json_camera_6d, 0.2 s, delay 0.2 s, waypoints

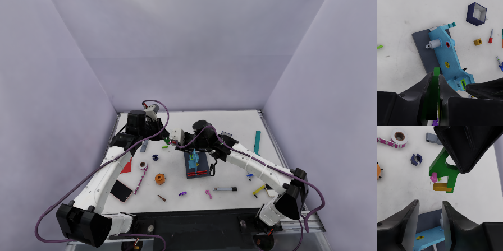R -52 87 705, -84 7 54, 10 -96 28, 32. L -108 38 728, 51 -20 84, 85 -6 -53, 10. Camera 878, 0 -62 -79
{"right": {"position": [-0.052, 0.087, 0.705], "rotation": [-0.533, -0.287, -0.796, 0.098, -0.955, 0.279], "gripper": 0.032}, "left": {"position": [-0.108, 0.038, 0.728], "rotation": [-0.158, -0.979, -0.133, 0.847, -0.065, -0.527], "gripper": 0.010}}

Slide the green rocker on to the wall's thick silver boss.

{"right": {"position": [-0.050, 0.085, 0.701], "rotation": [-0.533, -0.281, -0.798, 0.103, -0.958, 0.268], "gripper": 0.031}, "left": {"position": [-0.108, 0.038, 0.728], "rotation": [-0.158, -0.979, -0.132, 0.847, -0.065, -0.527], "gripper": 0.000}}
